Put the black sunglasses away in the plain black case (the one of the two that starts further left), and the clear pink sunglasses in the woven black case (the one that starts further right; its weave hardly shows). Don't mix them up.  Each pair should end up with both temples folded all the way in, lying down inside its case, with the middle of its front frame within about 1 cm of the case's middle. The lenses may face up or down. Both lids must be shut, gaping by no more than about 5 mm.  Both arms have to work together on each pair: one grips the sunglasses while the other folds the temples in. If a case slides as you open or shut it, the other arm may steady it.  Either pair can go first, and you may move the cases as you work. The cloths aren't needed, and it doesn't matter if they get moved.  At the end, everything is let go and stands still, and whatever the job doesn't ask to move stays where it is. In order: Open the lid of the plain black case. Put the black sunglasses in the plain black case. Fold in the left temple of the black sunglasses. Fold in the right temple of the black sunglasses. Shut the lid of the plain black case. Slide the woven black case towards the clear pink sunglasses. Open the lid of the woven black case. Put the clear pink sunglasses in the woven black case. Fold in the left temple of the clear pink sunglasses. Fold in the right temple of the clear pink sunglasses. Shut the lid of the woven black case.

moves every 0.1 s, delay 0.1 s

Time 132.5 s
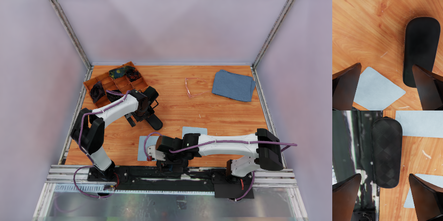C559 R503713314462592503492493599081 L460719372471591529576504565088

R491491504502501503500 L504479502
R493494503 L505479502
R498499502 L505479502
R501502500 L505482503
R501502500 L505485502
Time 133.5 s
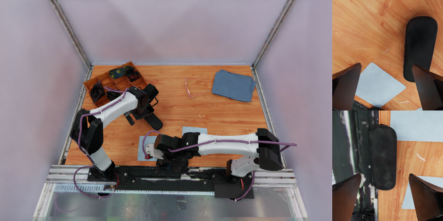C559 R500711316459591505494491599081 L460714372471591529576504565088

L504494501
L502499499
L502501498
L502501499
L502501499
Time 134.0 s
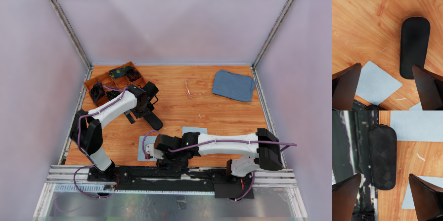C559 R500711316459591505494491599081 L461712372472591530576502565088

L502501500
hold
hold
hold
R495514501496499502505
R490526503492498504505
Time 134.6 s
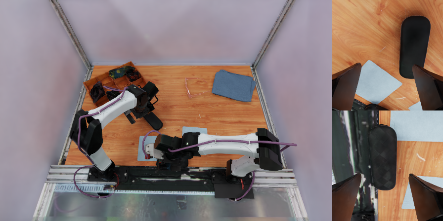C559 R500711316459591505494491599082 L461712372472591529576502565088

R489529503492497504500
R495533501493498502500
R497527497496497502500
R499524496497497502500
R500518497498498502500
